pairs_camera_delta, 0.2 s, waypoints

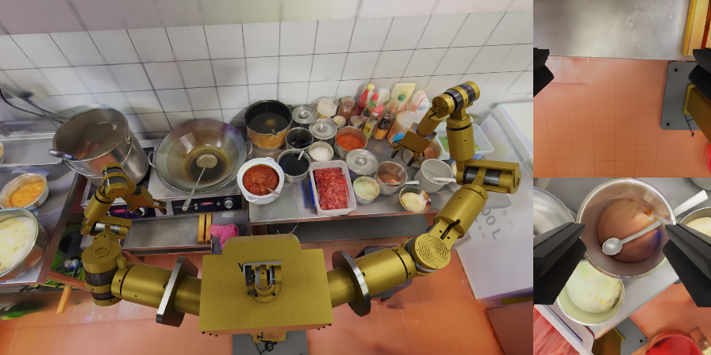R 550 -74 1152, 12 36 93, 80 51 -31, 57. L -502 164 1258, 2 50 86, 100 -8 2, 91. Camera 1428, -2 -52 -85

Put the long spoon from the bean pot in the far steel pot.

R: position x=+0 y=+3 z=+5 rotation rx=-0.1 ry=+1.3 rz=+3.8 grip=+2 | L: position x=+0 y=+0 z=+0 rotation rx=+0.0 ry=+0.1 rz=-0.1
